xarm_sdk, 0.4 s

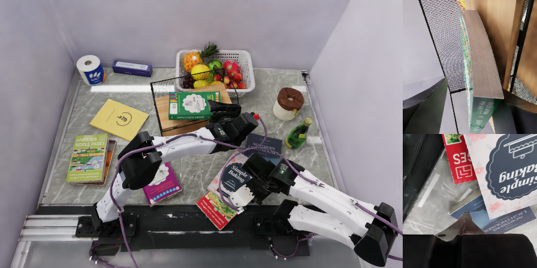R 118 -224 95, 11 13 -98, 78 60 17, 0. L 373 -60 215, 94 10 -32, -32 1 -95, 55. Camera -187 9 973, 51 -3 -86, -2 -100 3
right.set_servo_cartesian([118.4, -223.9, 94.8, 170.3, -2.2, 128.0])
right.set_gripper_position(0)
left.set_servo_cartesian([372.7, -59.8, 215.4, -108.4, 2.3, -84.6])
left.set_gripper_position(521)

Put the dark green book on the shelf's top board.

right.set_servo_cartesian([118.6, -223.7, 94.9, 170.2, -2.2, 128.0])
left.set_servo_cartesian([356.5, -54.8, 212.3, -126.5, 4.1, -84.1])
left.set_gripper_position(545)
